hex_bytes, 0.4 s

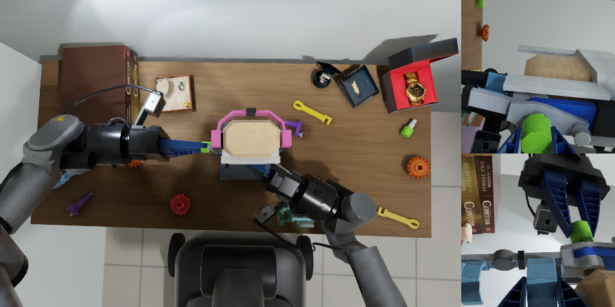R -6 699 44, -87 -9 49, 1 -99 -16, 22. L -83 654 54, 100 1 0, 1 -99 16, 20. Camera 858, -4 100 6, 100 4 0

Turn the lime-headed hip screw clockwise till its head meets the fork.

80F8067F781A7E883CEA47FE7FE7FA7FF8027F7F09
